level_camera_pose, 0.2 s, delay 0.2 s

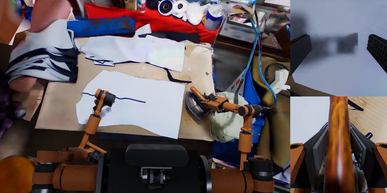R 349 1239 514, -38 76 52, 82 1 57, 31. L -264 1347 494, -7 99 13, 88 0 48, 73. Camera 1380, 0 92 39, 100 0 0
R587810379462576552582501557031 L434837373493599513588500548073

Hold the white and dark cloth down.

R587809379462575554582500557000 L434837373493599512588500548073
